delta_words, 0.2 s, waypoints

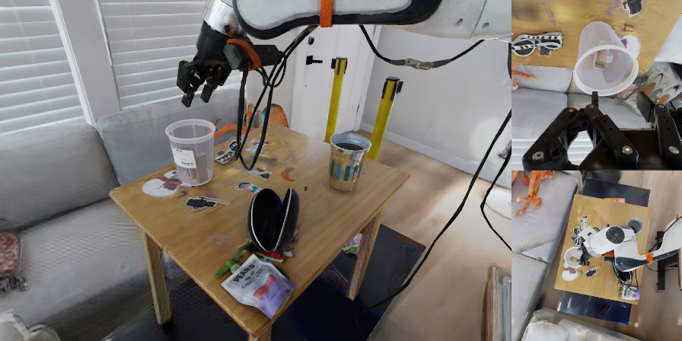R -130 218 637, -42 89 19, -57 -10 -81, 55. Camera 436, 0 53 85, 100 -1 0

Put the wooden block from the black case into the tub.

R right 76 up 18 near 29 tipaway 1 cw 1 tipright 1 open 34
